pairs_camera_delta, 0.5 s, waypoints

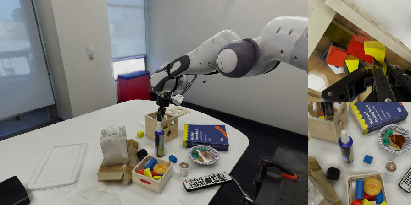R 31 120 1078, -14 94 32, -27 27 -92, 9. Camera 610, -3 -93 -36

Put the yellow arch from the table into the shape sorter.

position x=+0 y=-1 z=+13 rotation rx=+2.8 ry=+0.4 rz=-1.2 grip=+15
